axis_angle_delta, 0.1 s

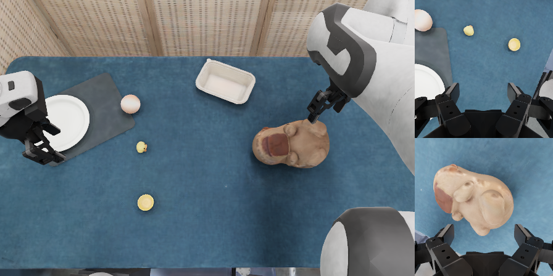R 500 -305 206, -30 7 -95, 51 -83 -22, 85. L 354 334 248, -6 -25 -97, -87 -46 17, 70. Camera 162 -20 872, 35 2 -94, 7 -100 1

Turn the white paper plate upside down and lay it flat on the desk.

right position: -2.6 1.6 1.4; rotation: -0.16 -0.06 -0.99 21.4; gripper: 8.5
left position: 1.7 4.9 -3.2; rotation: -0.40 0.24 0.88 17.0; gripper: 6.2
